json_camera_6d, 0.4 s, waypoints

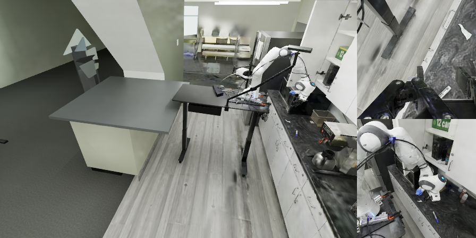R 1354 -145 2129, -8 62 78, 97 -13 21, 49. Camera 1355, 0 -84 -54
{"arm": {"position": [1.354, -0.145, 2.129], "rotation": [-0.232, -0.773, 0.590, 0.969, -0.131, 0.209], "gripper": 0.049}}

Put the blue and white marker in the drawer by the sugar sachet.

{"arm": {"position": [1.370, -0.079, 2.123], "rotation": [-0.073, -0.804, 0.590, 0.997, -0.047, 0.060], "gripper": 0.049}}
